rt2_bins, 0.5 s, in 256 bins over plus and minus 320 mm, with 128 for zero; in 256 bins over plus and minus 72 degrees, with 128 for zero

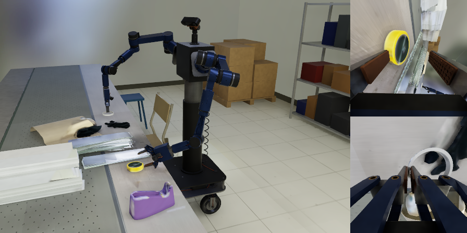R 583 -261 82, 1 0 -100, 0 100 0, 5. L 492 594 60, 79 -46 -42, 36 -20 91, 74. Base. Head 24 47. Camera 784 2103 874, -29 -89 -34, -95 31 0

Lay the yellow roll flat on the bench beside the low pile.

0 128 128 128 128 128 128 255 122 132 134 128 128 128 0 128 128 128 128 128
